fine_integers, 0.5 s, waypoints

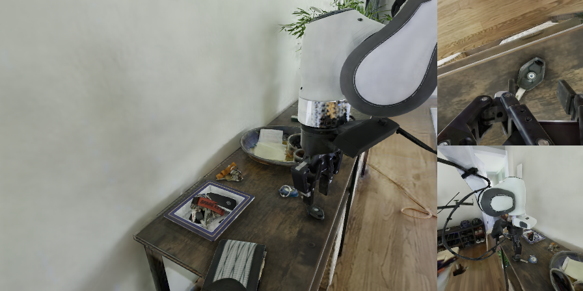R 477 -18 53, -2 0 -100, 35 94 -1, 50. Camera 380 452 396, 53 -73 -43, -83 -56 -8
47685,-1824,5305,-5612,-30707,53,5022

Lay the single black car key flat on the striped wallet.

47397,-1903,1526,-5536,-30854,-32,5007
